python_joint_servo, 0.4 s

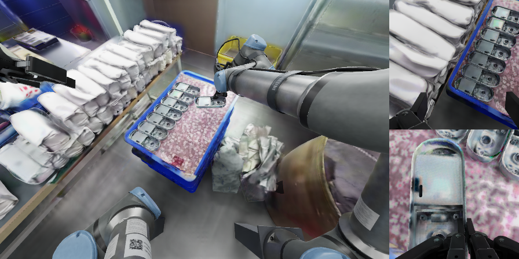R joints -68 -125 -87 -51 113 -72, 668 -65 74, -4 41 -91, 100 8 -1, 4. L joints -45 -55 -109 -86 70 40, 375 368 419, 47 0 -88, 1 -100 1, 88. Camera 129 6 654, 49 5 -87, 6 -100 -3
right.servo_j([-1.188, -2.182, -1.515, -0.883, 1.978, -1.249])
right.gripper.move(0.004)
left.servo_j([-0.783, -0.953, -1.910, -1.493, 1.229, 0.702])
left.gripper.move(0.088)

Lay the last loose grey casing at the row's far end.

right.servo_j([-1.161, -2.381, -1.161, -0.931, 1.924, -0.957])
right.gripper.move(0.000)
